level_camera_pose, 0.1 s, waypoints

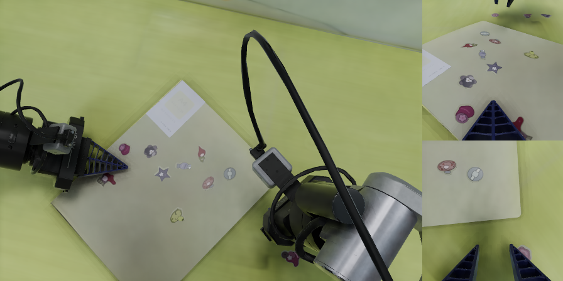R 117 770 108, -24 93 28, 76 0 65, 37. L -149 797 174, 92 38 -13, -14 0 -99, 0. Camera 823, 0 96 27, 100 0 0
R529693277476593528576500565037 L463699294592538487486500401000

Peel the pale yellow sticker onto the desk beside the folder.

R517691275478593530582501557037
